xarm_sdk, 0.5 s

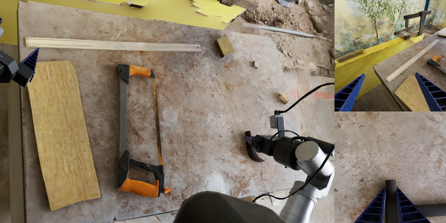R 510 -482 14, 52 15 -84, 28 -96 0, 22. L 438 313 204, 92 -27 -27, -28 -96 -1, 103. Camera 66 238 861, 42 -38 -83, 15 -87 47
right.set_servo_cartesian([509.7, -482.0, 14.5, 179.7, -32.4, 16.4])
right.set_gripper_position(180)
left.set_servo_cartesian([438.1, 312.6, 204.5, -178.0, -74.5, -18.4])
left.set_gripper_position(850)

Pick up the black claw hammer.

right.set_servo_cartesian([516.0, -474.9, 17.6, 179.6, -33.0, 13.4])
right.set_gripper_position(0)
